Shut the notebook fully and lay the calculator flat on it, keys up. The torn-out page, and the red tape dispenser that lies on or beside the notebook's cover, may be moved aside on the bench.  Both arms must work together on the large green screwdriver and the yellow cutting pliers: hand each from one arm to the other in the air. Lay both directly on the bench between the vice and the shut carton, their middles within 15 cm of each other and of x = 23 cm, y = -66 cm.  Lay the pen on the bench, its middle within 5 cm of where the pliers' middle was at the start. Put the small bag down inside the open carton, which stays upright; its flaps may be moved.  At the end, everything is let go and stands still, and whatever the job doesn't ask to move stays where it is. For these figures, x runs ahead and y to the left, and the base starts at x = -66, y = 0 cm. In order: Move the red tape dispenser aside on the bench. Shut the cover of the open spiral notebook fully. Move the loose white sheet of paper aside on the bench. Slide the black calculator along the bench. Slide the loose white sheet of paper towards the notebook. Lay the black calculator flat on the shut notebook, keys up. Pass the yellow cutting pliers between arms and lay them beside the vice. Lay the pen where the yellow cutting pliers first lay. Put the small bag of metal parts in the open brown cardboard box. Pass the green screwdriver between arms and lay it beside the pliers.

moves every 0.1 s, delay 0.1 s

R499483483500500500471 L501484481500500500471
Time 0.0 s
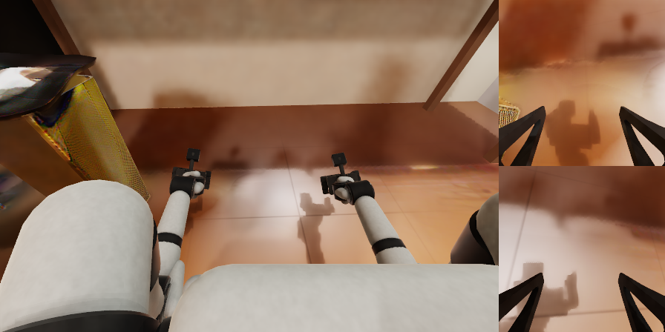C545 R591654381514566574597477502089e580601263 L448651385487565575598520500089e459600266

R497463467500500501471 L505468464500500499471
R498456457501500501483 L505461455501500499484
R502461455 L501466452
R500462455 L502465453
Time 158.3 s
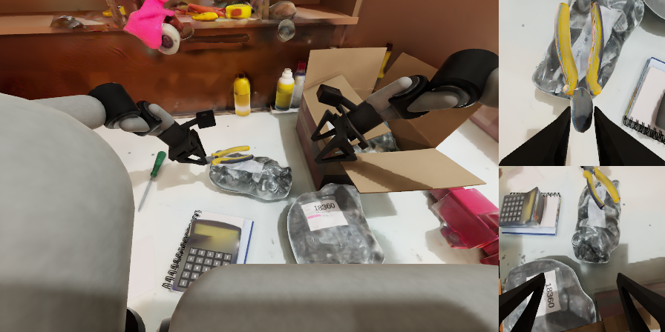C546 R538583344433574503511506599085e618526270 L471603354550586511522499402027e415530271

R482509503502496505500 L523499492501509499490
R487507504502497503500 L516499495501506500490
R487507504503497503500 L514500495501505500490
R485507502502497504500 L517500493500505500490
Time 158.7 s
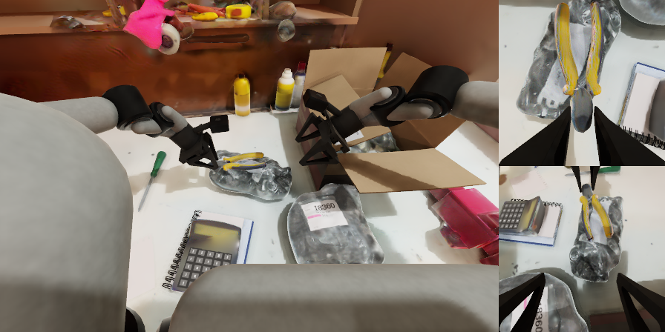C546 R530587345428570501505503600085e617532274 L479603350552586505510500401027e416530272

R488507501501498503500 L514500494500505500490
R491505503502499502500 L511500496501504500490
R492503503502499502500 L508500498e499506502
R493503502 L509500497501503500490
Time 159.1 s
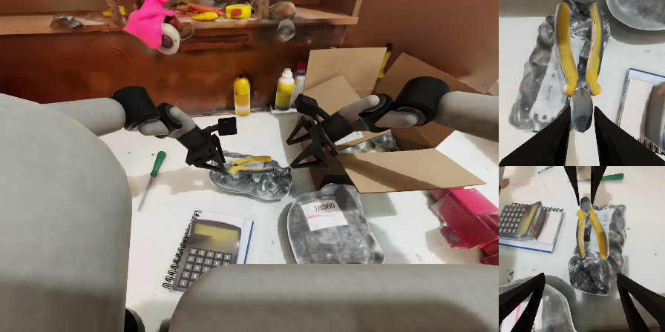C546 R525589345425566500502502600085e616536277 L484603348552585502505499400027e416531273

R494504502502499501500 L508501497
R494504502502498501500 L506501498500502500490
R495504502 L508500499
R497502501 L505500500
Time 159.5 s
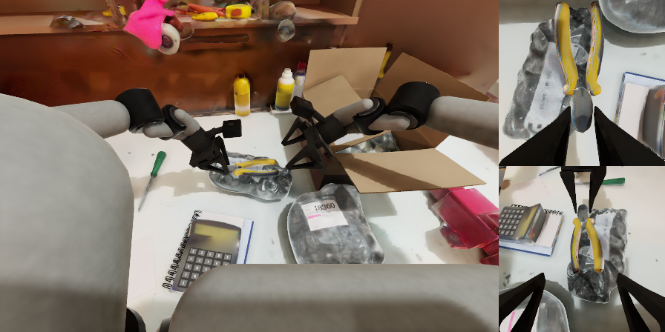C546 R523590346424565499500501600085e615539278 L486603346553585500502499400027e416533273

L503500500
hold
hold
hold
hold
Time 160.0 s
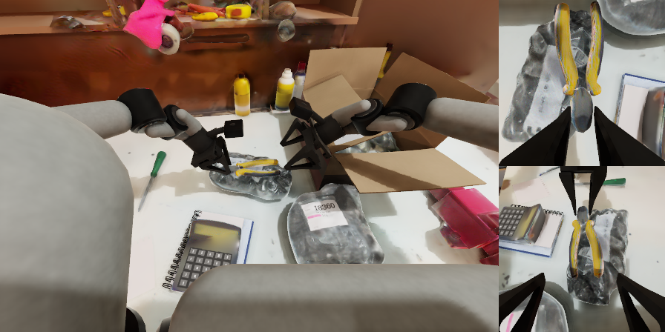C546 R522591346424565499499501600085e615539279 L487603346553585500502499400027e416533274

hold
hold
hold
hold
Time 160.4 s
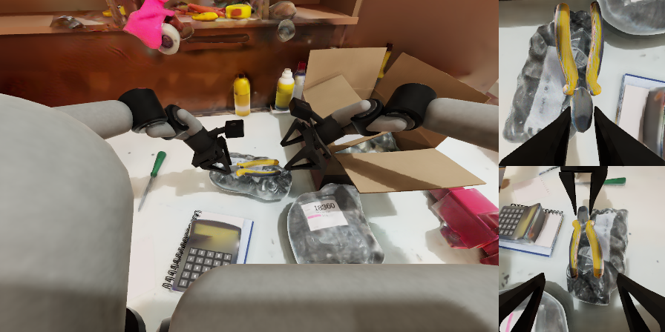C546 R522591346424565499499501600085e615540279 L487603346553585500501499400027e416533274

hold
R491510502500499501500
R483519503500498501500
R482520500
R485515499499498501500
R489511502
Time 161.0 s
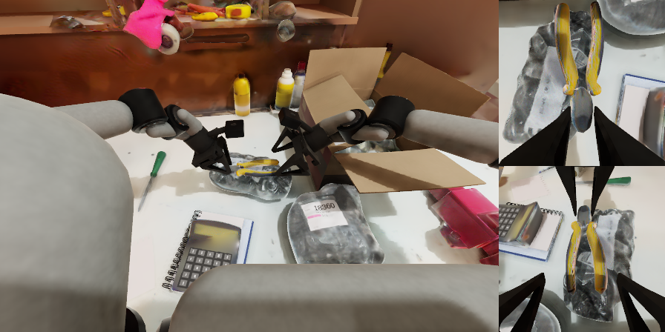C546 R516597346423564497497500600085e613545283 L487603346553585500501499400027e416533274

R491511502
R491510500499499500500
R495507501
R496505500
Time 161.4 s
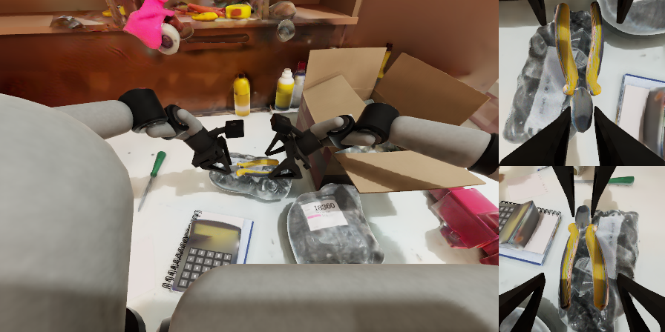C546 R513601347423564497495500600085e610549285 L487603346553585500501499400027e416533274

R496505499
R496506499
R497507500
R497507501
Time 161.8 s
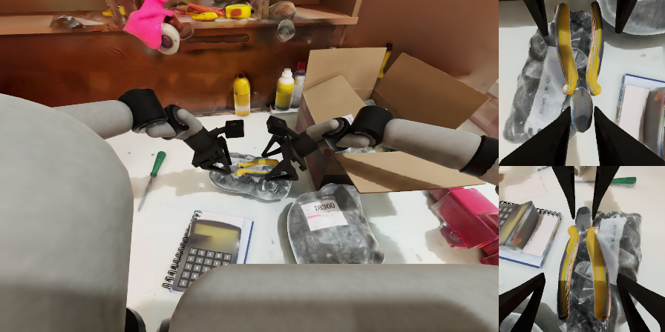C546 R510602347423564496494500600085e609551286 L487603346553585500501499400027e416533274

R498505500
R500503500500501499460
R501501501500501499460
R501501500499500499460
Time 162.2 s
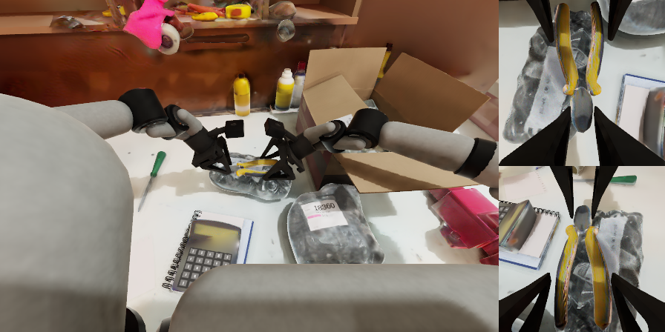C546 R509604347423564497495499600066e609552287 L487603346553585500501499400027e416533274

R501500499499500500470
R501500499499500500470
R501500499499500500470
hold
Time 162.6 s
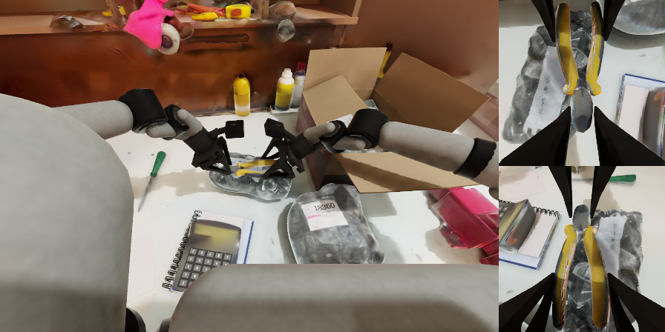C546 R510604347423564497495499600061e608552287 L487604346553585500501499400027e416533274

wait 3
L499499500500501500526
L499499500500501500526
L499499501501500500523
R499497502 L499499500500500500505
R499497502 L499500501
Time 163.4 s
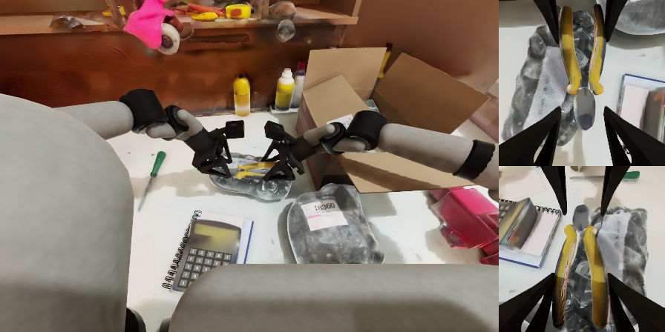C546 R510605346424564495495501600061e609552286 L488604346553585500501499400051e416533274

R500497502
R500497501
R499497501 L493486500
R499497500 L487472500
R499498500 L484466502
L479471498502502502481
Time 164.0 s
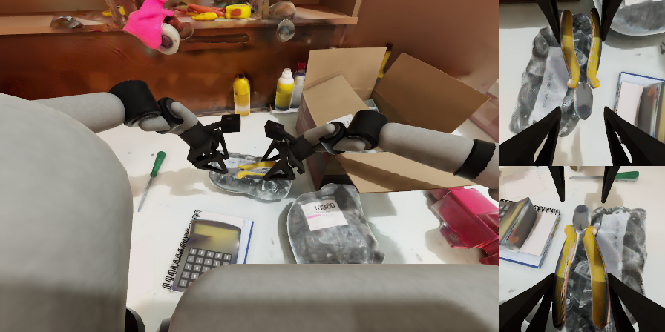C546 R510605347424564496495501600061e608552287 L485598347553585500501499400051e416530271

L474478491502504502481
L474483492502503503490
L471492492503505504500
L470500487504508505500
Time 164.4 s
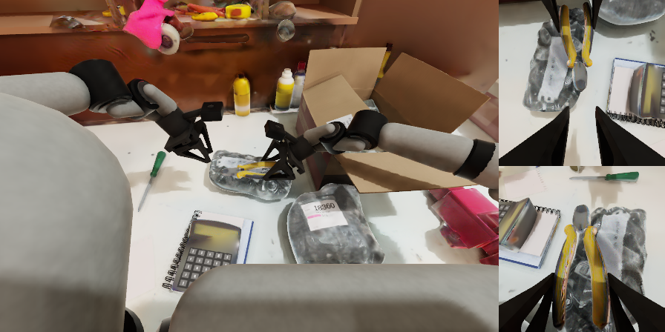C546 R510605347423564496495501600061e608552287 L475590344550587500495503400031e414522264

L464506484504508507500
L476506489501504505500
L478507488501505504500
L474508485503508505500
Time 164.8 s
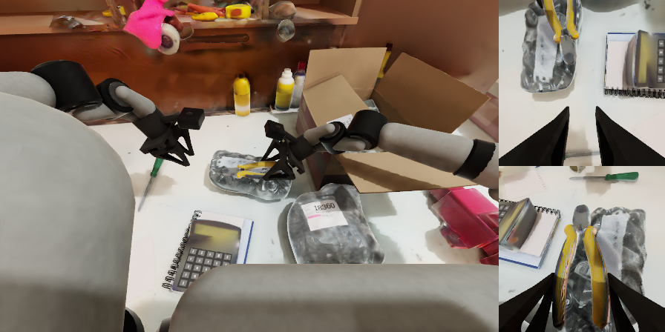C546 R510605347423564496495501600061e608552287 L464590341544590501484509402031e414517257

L463510482503508507500
L475506489501504504500
L476506489501504504500
L471508486502507505500
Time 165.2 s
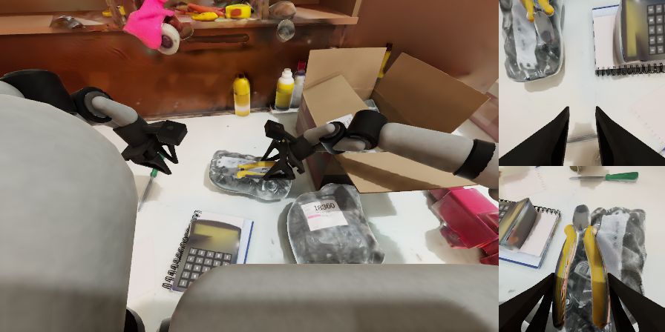C546 R510605347423564496495501600061e608552287 L454592336537593501473512404031e414514253

L464510483502508506500
L474507490501504504500
L478506490501504503500
L473507487502507504500
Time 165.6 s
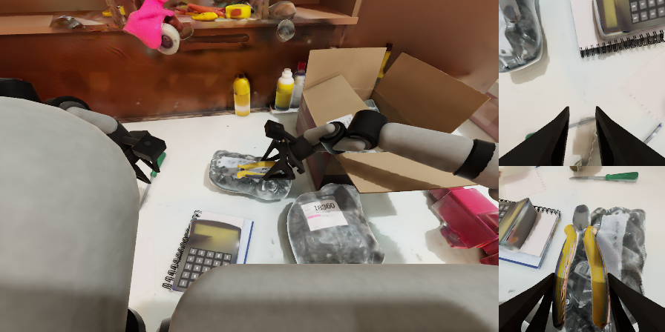C546 R510605347423564496495501600061e608552287 L444595331531595499462512408031e415512249

L465509485502508506500
L476506490501504504500
L479505490501504503500
L474506487502507503500
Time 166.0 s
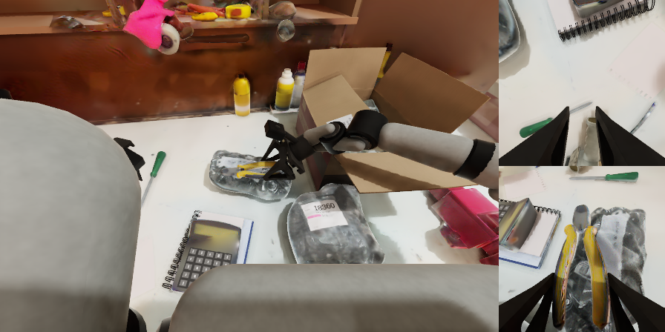C546 R510605347423564496495501600061e608552287 L433597327524597499452511413031e416510248

L463508485502506505500
L476505490501503503500
L480505490501505503500
L474507487502508504500
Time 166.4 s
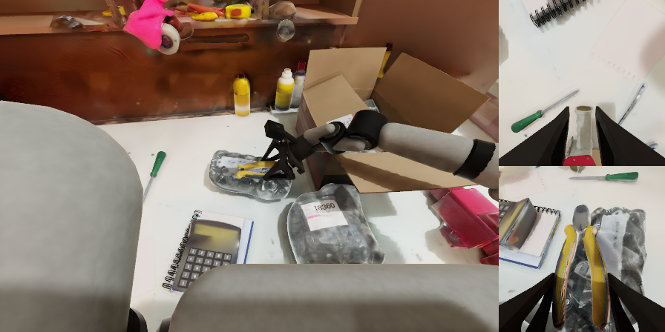C546 R510605347423564496495501600061e608552287 L423599322519598499443510418031e416509247

L468507486502507505500
L467506486501508506500
L469506487501510506500
L470506487501509506500
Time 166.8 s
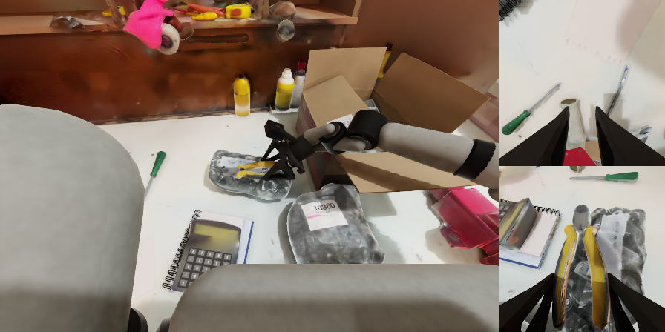C546 R510605347423564496495501600061e608552287 L411602316511599499432506427031e416509247

L483501494501505503500
L486501496501504502500
L486502496501505502500
L484503494501504502500
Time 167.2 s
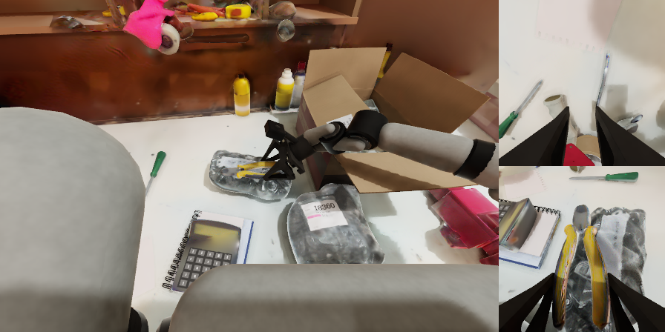C546 R510605347423564496495501600061e608552287 L402604313505600498425502434031e416509247

L489501496501503501500
L491500497501503501500
L492500498
L492500498501502501500
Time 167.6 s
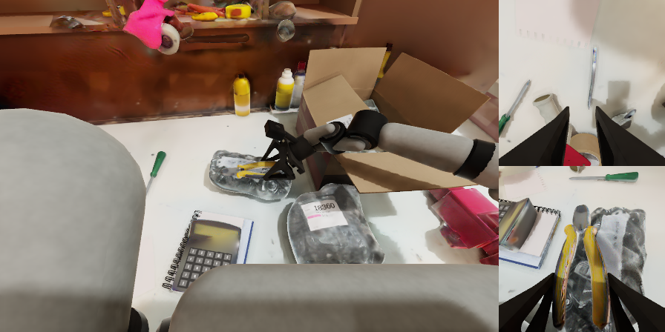C546 R510605347423564496495501600061e608552287 L398605311502600499422501438031e416510247

L493500498
L494500498501502501500
L493500497
L496500497
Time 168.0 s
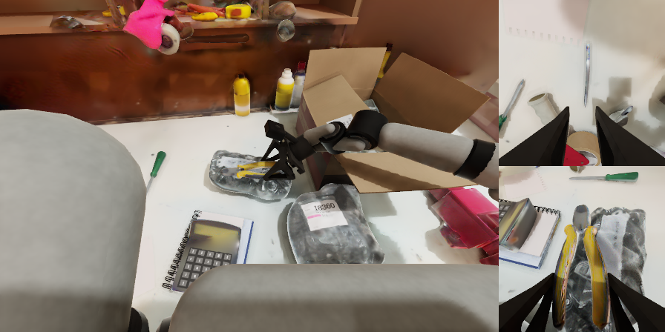C546 R510605347423564496495501600061e608552287 L395606310500600500420500440031e416510247

L499500498
L500499499
hold
L498514501500501500500
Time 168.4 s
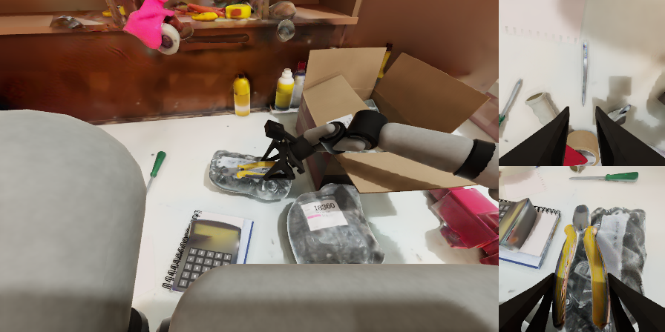C546 R510605347423564496495501600061e608552287 L394605310500600500420500440031e416510247

L495529502500503500500
L495537504500503499500
L500539504500503498500
L498538504500503499500
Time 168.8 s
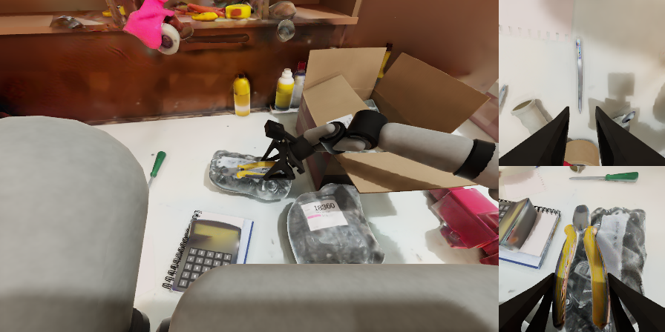C546 R510605347423564496495501600061e608552287 L391615310499600500418499443031e414515251

L499529504
L501525503
L502521505
L501515504
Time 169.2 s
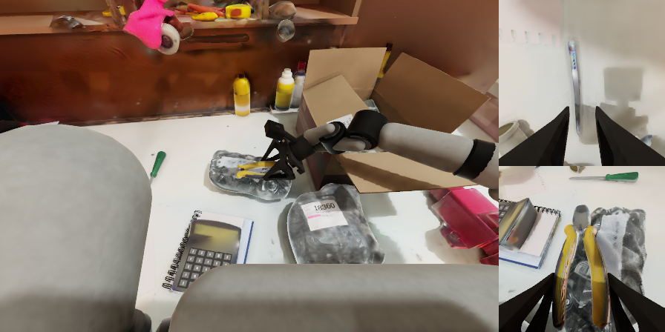C546 R510605347423564496495501600061e608552287 L390627309499600498417499444031e412522255

L502510503
L501504503501500500469
L500501503501500500469
L501499503501500500484
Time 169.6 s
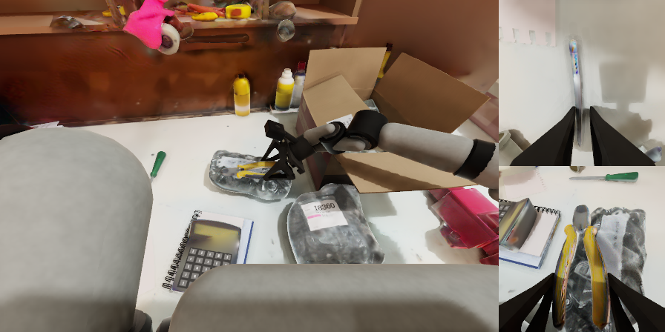C546 R510605347423564496495501600061e608552287 L390631309499600499417499444010e412524256

L502499503
L501499502
L500499502
L501491502
L501482502
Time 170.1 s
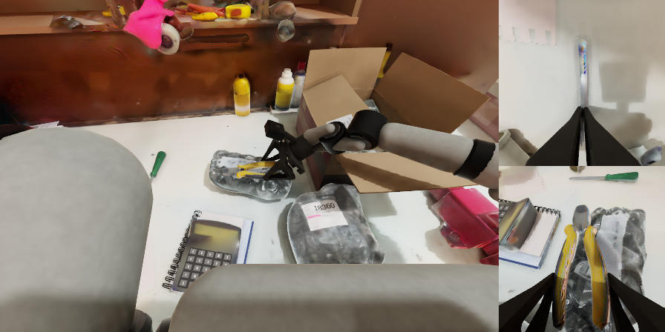C546 R510605347423564496495501600061e608552287 L390631310499600499417499444004e412523256

L502469502
L498460499
L497472500
L498488501
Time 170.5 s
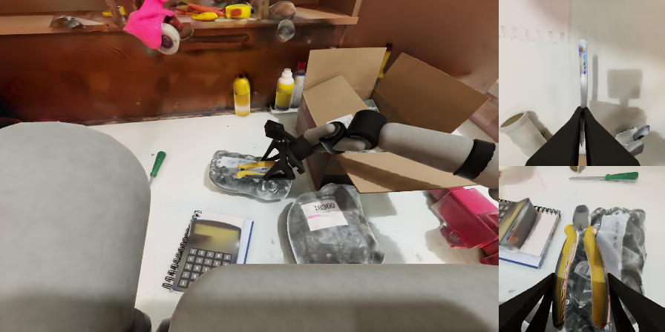C546 R510605347423564496495501600061e608552287 L391621311500600500417500444004e413519254

hold
L502500499
L502500499
L502500499
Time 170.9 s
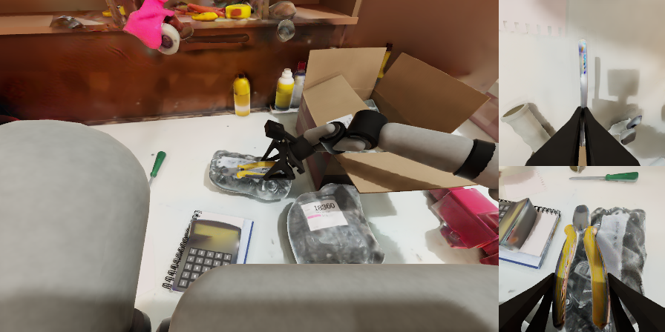C546 R510605347423564496495501600061e608552287 L390619311499600500417499444004e413517253

hold
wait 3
L509494511500499499497
L517488522501497498497
L522484532504497498497
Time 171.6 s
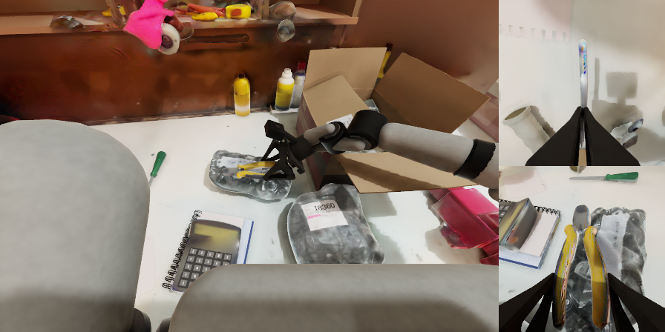C546 R510605347423564496495501600061e608552287 L393619312500600498418499443004e413517253

L512486522503498500497
L513489521503498499497
L516488527503496499497
L520486534504496499497
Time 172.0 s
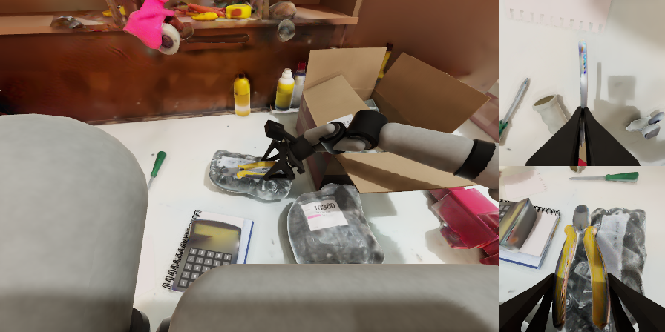C546 R510605347423564496495501600061e608552287 L400615320503600501420503440004e413518254

L514489524503498499497
L514492522503498499497
L517493526503496499497
L522491533503496498497
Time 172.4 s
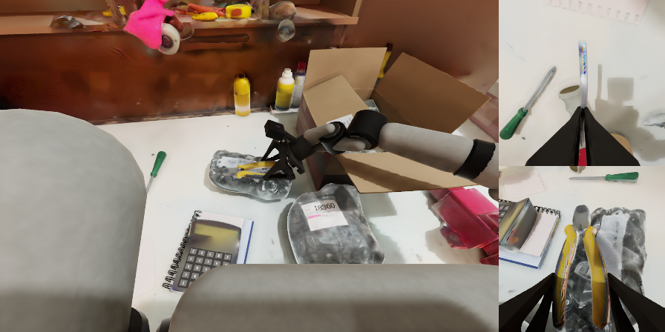C546 R510605347423564496495501600061e608552287 L406612330504600504423506436004e413520257

L516492523502498499497
L515494523503497499497
L516496527503495499497
L521495533503496498497
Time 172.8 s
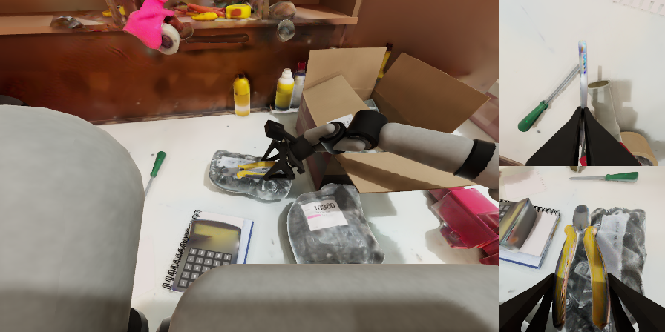C546 R510605347423564496495501600061e608552287 L414611339506600506426509433004e412524260

L516496524502498498497
L514497522503497499497
L516498527503495499497
L521497532503495498497
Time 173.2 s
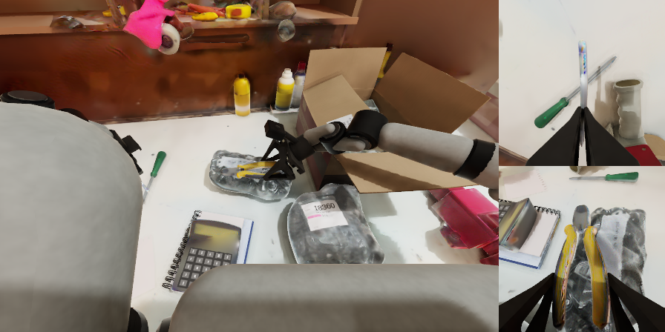C546 R510605347423564496495501600061e608552287 L421611349508599509429512430004e413528265

L517498523502497498497
L514500522502497499497
L515502527503496499497
L520502533503495498497
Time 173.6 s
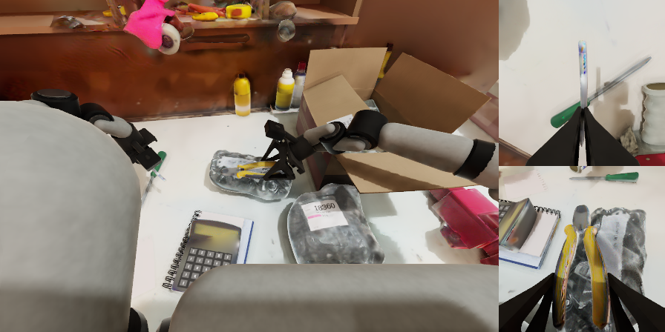C546 R510605347423564496495501600061e608552287 L429612358510599512433515427004e414533271

L516502521502497499497
L513506521502497499497
L512510524502496499497
L518513530502496499497
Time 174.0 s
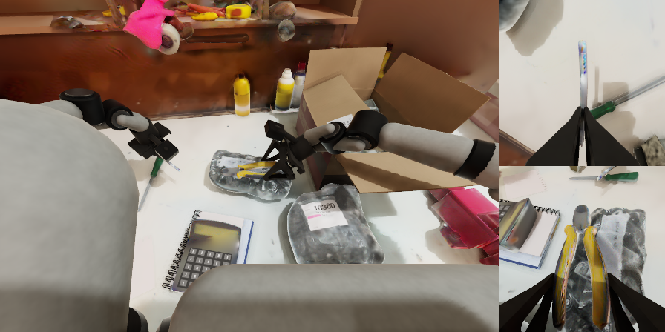C546 R510605347423564496495501600061e608552287 L436613368512598515437519425004e416539277

L515510519
L513512517502498499497
L507514518502496499497
L506516518502495499497
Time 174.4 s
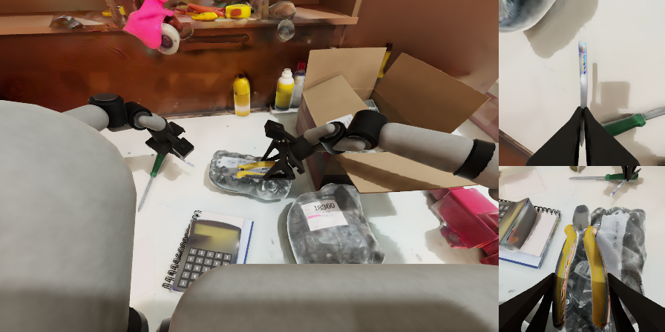C546 R510605347423564496495501600061e608552287 L442619375513598517439521423004e420546283

L511513515502498499497
L506510510
L499509507
L497510504e502510501
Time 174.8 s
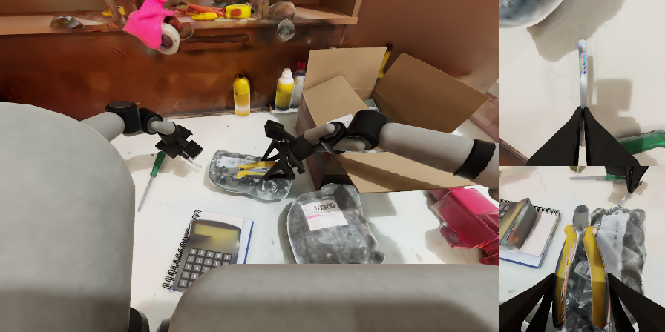C546 R510605347423564496495501600061e608552287 L446625379514597518441523422004e423551287

L496509504
L499508502
L500507502
L497503503
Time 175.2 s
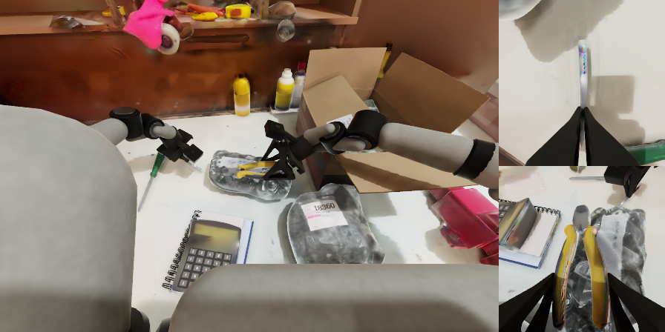C546 R510605347423564496495501600061e608552287 L446629380514597518442523422004e424554287

L497503503
L497504504
L497503503
L498501502501499500519
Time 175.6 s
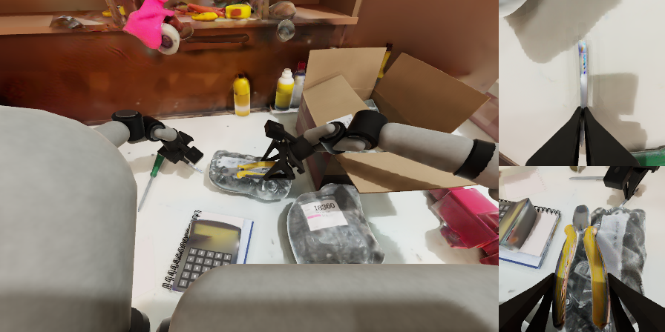C546 R510605347423564496495501600061e608552287 L446631380514597518442522422004e425555287

L498498503501499500519
L497498503501499500515
L498498503
L497498503
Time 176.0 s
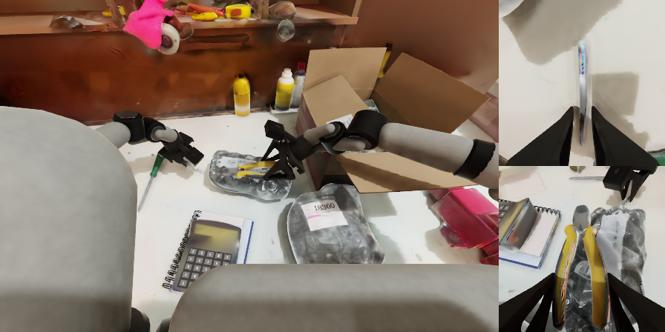C546 R510605347423564496495501600061e608552287 L446631380514597518442522422021e425555287

L498497503
L498498502
hold
hold
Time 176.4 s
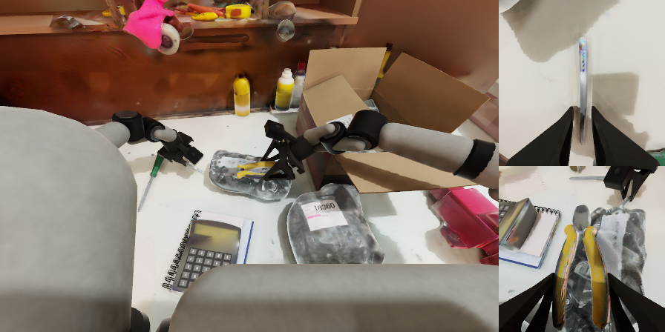C546 R510605347423564496495501600061e608552287 L445631380514597518443523421021e425555287

hold
hold
L499480499
L497460498
L489462492499493500540
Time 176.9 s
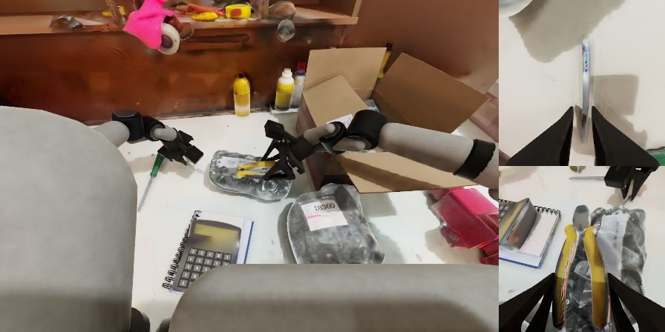C546 R510605347423564496495501600061e608552287 L446627380515597519442524422021e424554287

L477477486497484500540
L473495476494481499535
L473501472493481498515
L473499474495481498506
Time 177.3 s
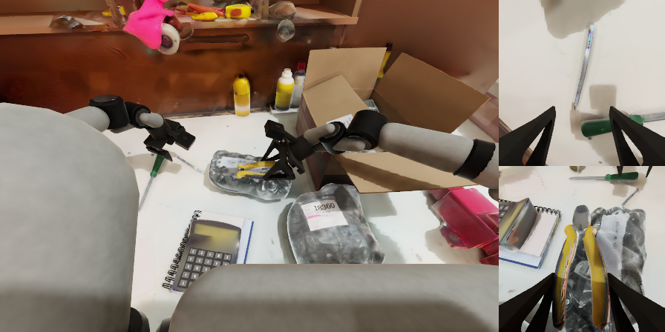C546 R510605347423564496495501600061e608552287 L439617377513597521461524411067e418545280

L472498476495480498500
L474498476495480498500
L475498476495480498500
L475497476496481498500
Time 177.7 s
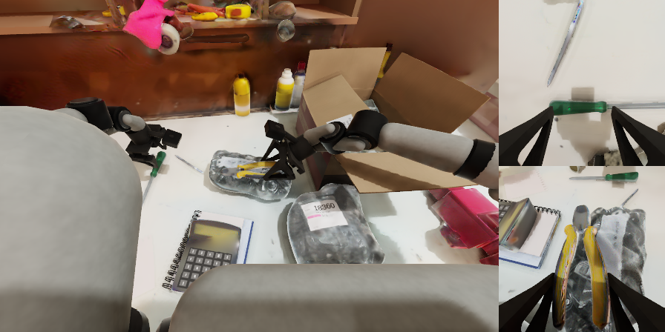C546 R510605347423564496495501600061e608552287 L428615369510598519489520403070e415538273

L474497477496480498500
L474496477496480498500
L476495477496480497500
L476495477496480498500
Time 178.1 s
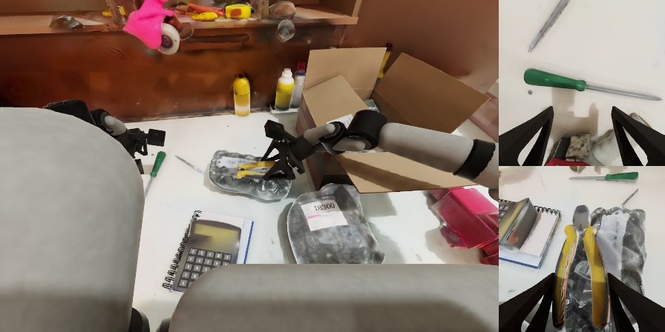C546 R510605347423564496495501600061e608552287 L418614361508598517517515403070e413532268

L474496477497480498500
L476496478497480498500
L475496477497480498500
L477495478497480498500
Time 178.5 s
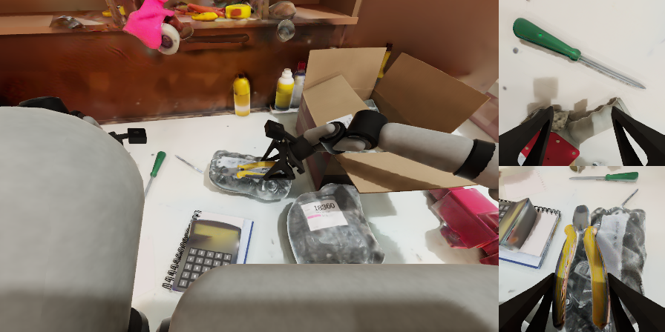C546 R510605347423564496495501600061e608552287 L408612353506599516545511411070e412527263

L476496477497480498500
L475496476497480498500
L473496475497480498500
L470495474497479499500
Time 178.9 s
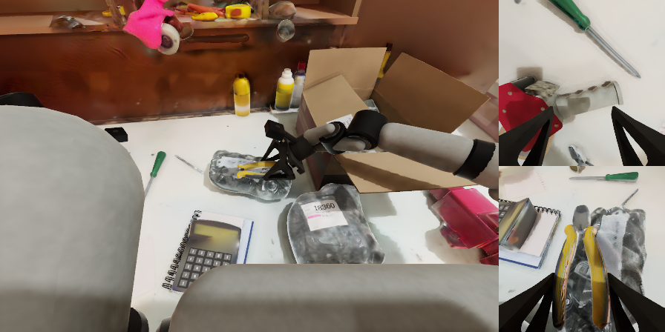C546 R510605347423564496495501600061e608552287 L399610346505599515567508426070e412523260

L470494474497479499500
L472495475497479498500
L473496476497479498500
L476496478498479499500
